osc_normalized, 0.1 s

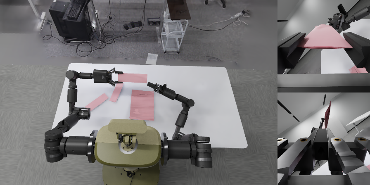R 466 -119 347, 28 93 26, 81 -9 -57, 0. L 501 85 371, 0 -100 -1, -71 1 -71, 58. Camera -142 -41 1379, 46 0 -89, 4 -100 2

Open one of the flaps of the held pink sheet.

[0.000, -0.002, 0.003, 0.000, 0.000, 0.000, 1.00, 0.000, 0.000, 0.000, 0.000, 0.000, 0.000, -0.42]
